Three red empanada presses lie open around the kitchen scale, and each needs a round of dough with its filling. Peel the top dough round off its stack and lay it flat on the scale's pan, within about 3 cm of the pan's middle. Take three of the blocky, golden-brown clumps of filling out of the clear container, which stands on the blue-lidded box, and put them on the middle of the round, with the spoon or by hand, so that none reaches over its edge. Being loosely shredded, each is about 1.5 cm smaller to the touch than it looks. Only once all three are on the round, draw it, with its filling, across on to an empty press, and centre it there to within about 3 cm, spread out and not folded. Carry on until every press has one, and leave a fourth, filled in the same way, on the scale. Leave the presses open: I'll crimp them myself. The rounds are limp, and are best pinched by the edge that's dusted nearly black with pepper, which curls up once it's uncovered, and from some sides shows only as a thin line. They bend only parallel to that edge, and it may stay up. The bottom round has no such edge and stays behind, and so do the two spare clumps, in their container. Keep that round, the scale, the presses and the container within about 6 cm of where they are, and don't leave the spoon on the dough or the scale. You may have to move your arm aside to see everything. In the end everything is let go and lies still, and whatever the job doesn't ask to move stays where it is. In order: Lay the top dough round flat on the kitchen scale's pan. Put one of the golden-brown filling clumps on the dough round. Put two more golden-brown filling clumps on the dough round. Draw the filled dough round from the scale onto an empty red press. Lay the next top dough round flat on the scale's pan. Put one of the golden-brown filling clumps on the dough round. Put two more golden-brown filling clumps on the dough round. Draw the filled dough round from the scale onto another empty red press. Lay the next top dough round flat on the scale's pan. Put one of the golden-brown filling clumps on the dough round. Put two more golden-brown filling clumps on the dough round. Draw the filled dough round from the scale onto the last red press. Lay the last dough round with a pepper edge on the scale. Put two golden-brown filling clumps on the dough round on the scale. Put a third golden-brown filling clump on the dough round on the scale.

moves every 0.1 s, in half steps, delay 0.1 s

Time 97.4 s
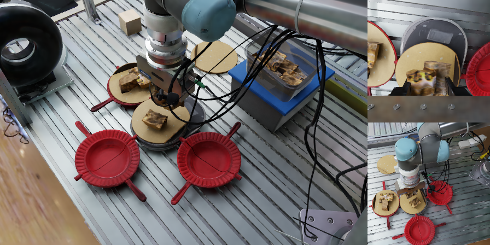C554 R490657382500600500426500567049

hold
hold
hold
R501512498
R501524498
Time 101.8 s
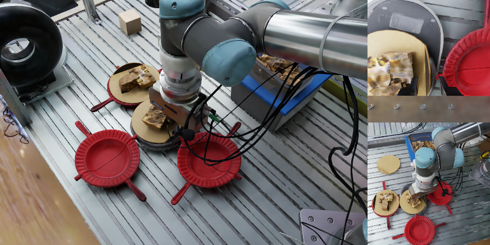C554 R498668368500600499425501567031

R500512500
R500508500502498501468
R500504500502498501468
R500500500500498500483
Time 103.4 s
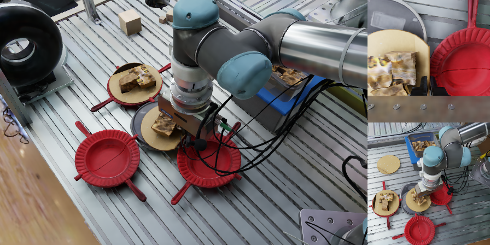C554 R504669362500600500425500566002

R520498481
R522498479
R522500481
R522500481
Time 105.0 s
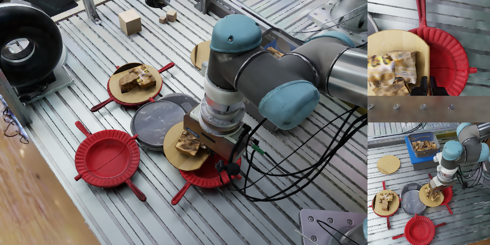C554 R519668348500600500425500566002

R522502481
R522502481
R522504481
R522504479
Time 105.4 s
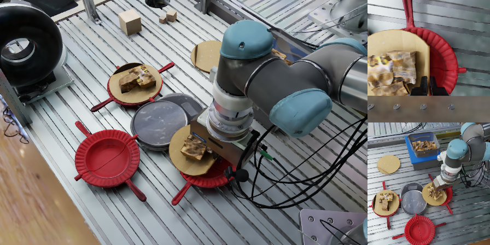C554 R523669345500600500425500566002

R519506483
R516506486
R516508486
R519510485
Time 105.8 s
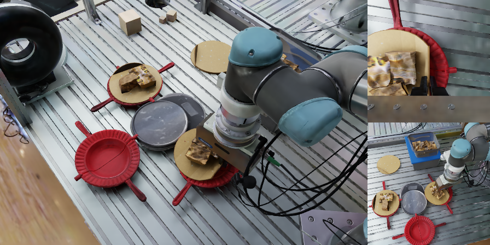C554 R526670342500600500425500566002

R519512485
R511508491500502500528
R505504495500502500528
R500500500500502500519
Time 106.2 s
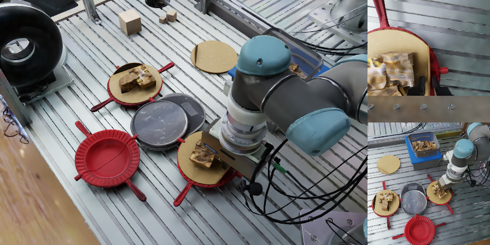C554 R529671340500600500425500566018

hold
hold
hold
hold
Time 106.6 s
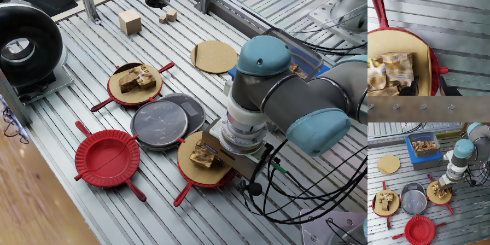C554 R529671340500600500425500567029

R499466504
R500432508
R495410534500486500514
R493414554500474500514
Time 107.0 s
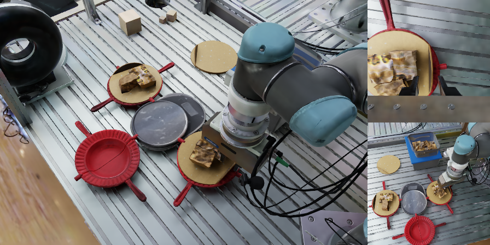C554 R529664341500600500425500566032

R489420576500462500508
R489424582500462500500
R488426588500462500500
R488428588500462500500
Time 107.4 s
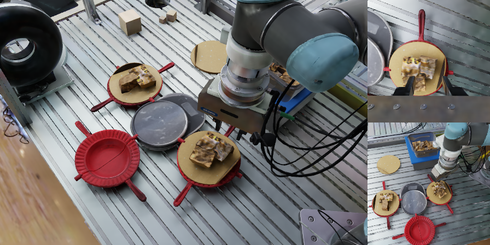C554 R527649354500600500412500548042

R493456554500476500500
R498482522500490500500
hold
hold
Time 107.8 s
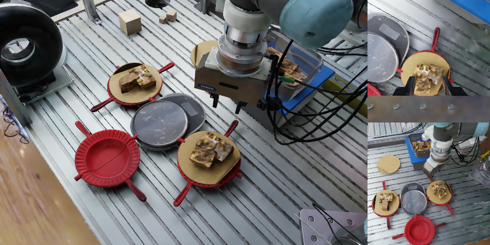C554 R525641363500600500407500536042

hold
R497500512
R487498544500496500500
R473496594500492500500
R462500643500488500500
R455514681500486500500
R454534705500482500500
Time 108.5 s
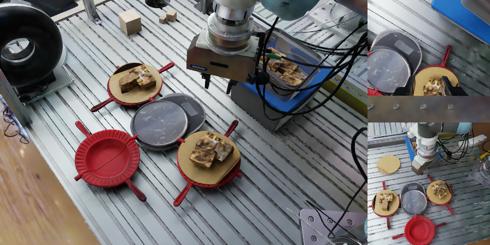C554 R520641382500600500405500531042

R460554721500482500500
R468574724501482498500
R479590714501482498500
R487600692500482500500
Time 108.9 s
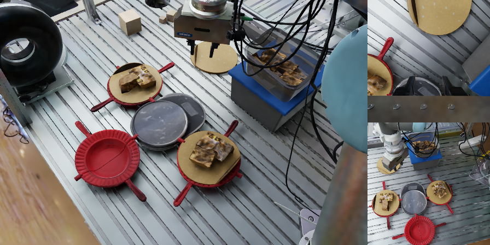C554 R513651422500600500402500520042

R498598662500486500500
R501584621500490500500
R504556574500494500500
R503526532
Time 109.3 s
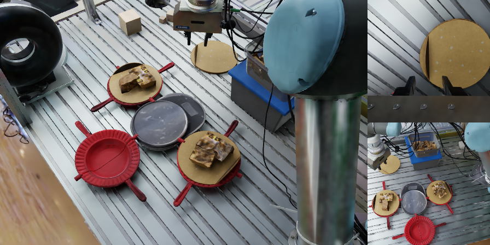C554 R512667450500600500401500511042

R500506508
hold
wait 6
R501512498
R501524498
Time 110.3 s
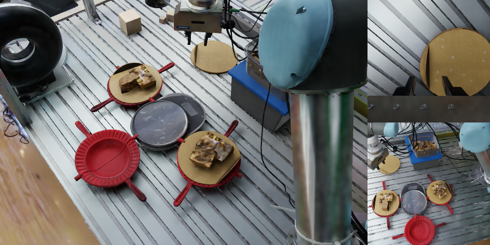C554 R512669452500600500401500511042

R501522498
R500524500
R500526500
R500524500
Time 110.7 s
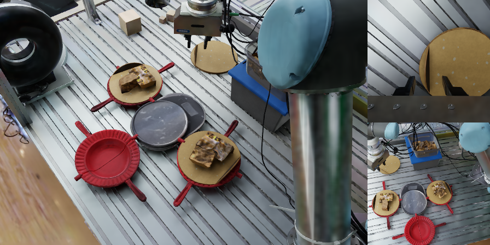C554 R512673452500600500401500511042

R501520498
R501522498
R501522498
R500518500
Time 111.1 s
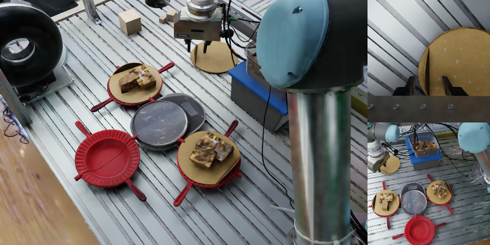C554 R512677452500600500401500511042

R500510500500500500460
R500506500500500500460
R501502498500500500471
R501500498500500500491
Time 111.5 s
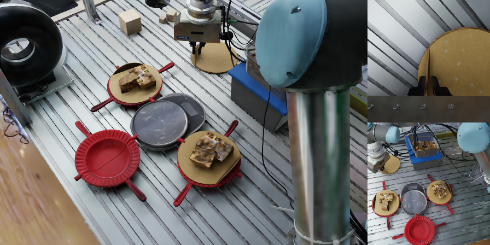C554 R512679452500600500401500511005

hold
hold
hold
R518472497
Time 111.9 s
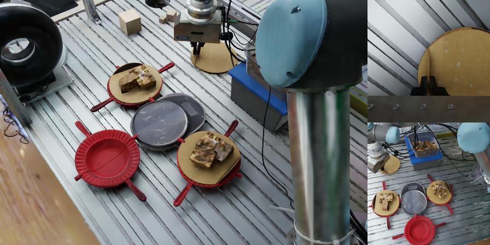C554 R512679452500600500401500511002

R535444495
R553414496
R559404498
R561398497
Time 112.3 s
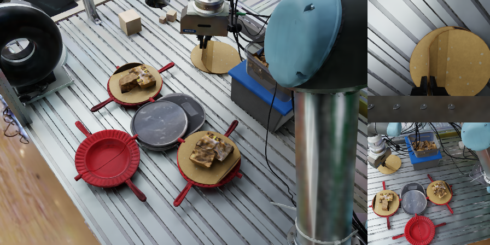C554 R519669451500600500401500510002

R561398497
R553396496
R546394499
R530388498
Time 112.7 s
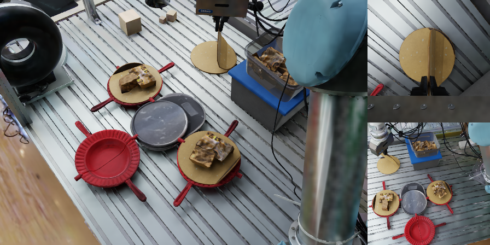C554 R529651450500600500401500510002

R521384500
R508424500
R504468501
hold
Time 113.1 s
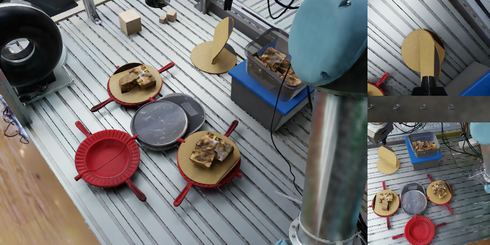C554 R532635450500600500401500510000

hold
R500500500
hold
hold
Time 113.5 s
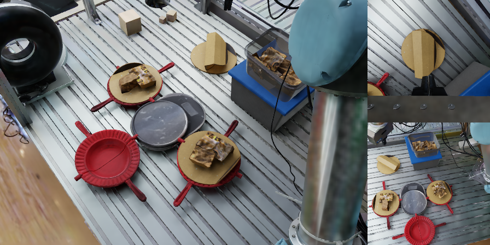C554 R532635450500600500401500510000

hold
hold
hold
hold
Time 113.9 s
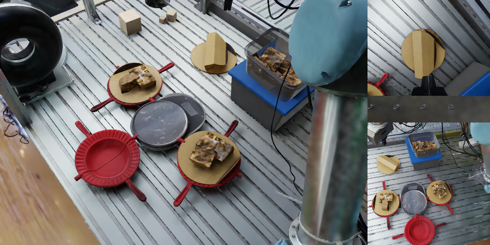C554 R532635450500600500401500510000

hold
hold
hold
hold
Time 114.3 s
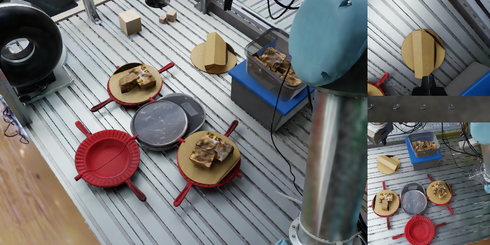C554 R532635450500600500401500510000

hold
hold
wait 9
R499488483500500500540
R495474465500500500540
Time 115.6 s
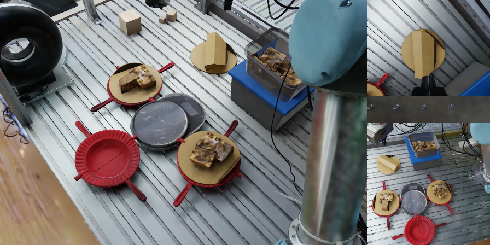C554 R532635450500600500401500511005

R493460444500500500540
R491456437498500499540
R496470457498500499540
R497488482500500500540
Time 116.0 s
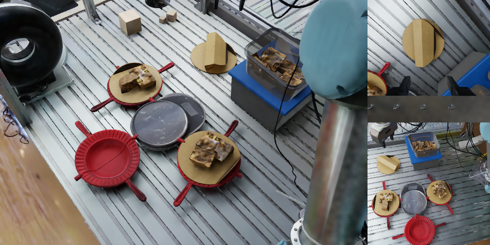C554 R531628441500600500401500511066

R500502500500500500524
R500500500500500500510
hold
hold
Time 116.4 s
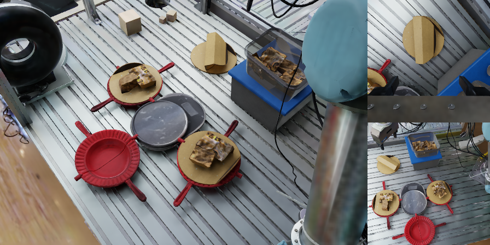C554 R531627440500600500401500511098

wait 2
R514540516
R546626542
R580700556
R578686541
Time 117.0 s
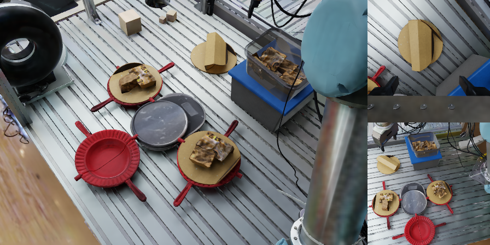C554 R536640445500600500401500511098

R543598518
R513526504
hold
hold
